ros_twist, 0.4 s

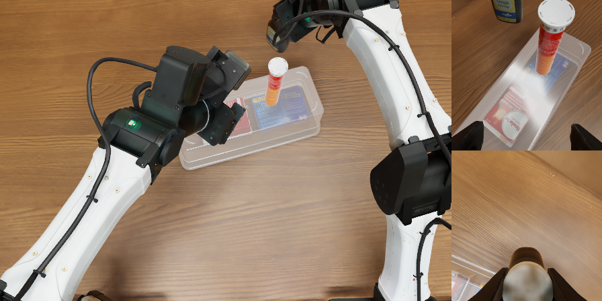R 530 -82 222, 48 33 -81, 59 -81 2, 30. L 352 31 241, 51 -46 -72, -67 -74 0, 63. Camera 28 37 923, 33 -1 -94, -3 -100 0

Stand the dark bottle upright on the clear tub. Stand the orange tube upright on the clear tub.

right_twist: {linear: {x: -0.051, y: 0.102, z: 0.045}, angular: {x: 0.00, y: -0.05, z: -0.06}}
right_gripper: {position: 0.016}
left_twist: {linear: {x: 0.006, y: 0.117, z: 0.012}, angular: {x: -0.03, y: -0.02, z: -0.02}}
left_gripper: {position: 0.064}
